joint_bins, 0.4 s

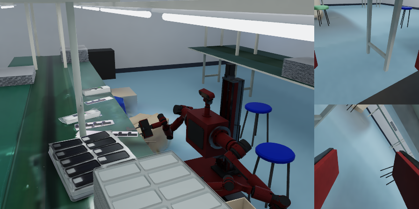R joints 105 -52 -80 -141 24 72 -27, 477 -428 -185, 99 0 -15, 12 -63 77, 49. L joints -57 -28 65 -144 -53 24 -14, 496 457 -147, 84 -52 -19, -52 -85 0, 92. Torso joints 116. Base. Camera 1123 1646 862, -36 -87 -34, -92 38 0

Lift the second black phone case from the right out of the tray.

160 151 143 121 164 137 105 108 122 168 41 150 22 181 148 254 128 128 128 127
